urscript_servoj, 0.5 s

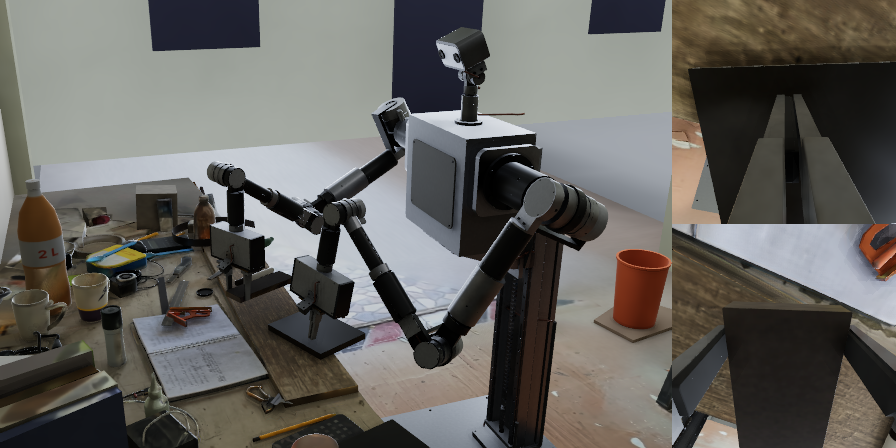R joints 156 -103 -105 -59 11 123 -5, 628 -100 83, 2 1 -100, 48 -88 0, 59. L joints -117 -101 143 -111 -12 128 -85, 504 119 55, 16 -5 -99, 40 -91 11, 0. Torso joints 550. Base. Camera 938 1499 849, -31 -89 -34, -94 33 0
servoj([2.7166, -1.7925, -1.8387, -1.0238, 0.1897, 2.1415, -0.0791]) # right
rq_move(72) # right
servoj([-2.0384, -1.7608, 2.4884, -1.9452, -0.2105, 2.2281, -1.4811]) # left
rq_move(255) # left
set_torso([0.550])
set_base([0.000, 0.000, 0.0000])

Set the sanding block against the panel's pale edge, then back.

servoj([2.6786, -1.5632, -1.8055, -1.1866, 0.2874, 2.2348, -0.2975]) # right
rq_move(202) # right
servoj([-2.1580, -1.7666, 2.5083, -1.9536, -0.3524, 2.2293, -1.3956]) # left
rq_move(119) # left
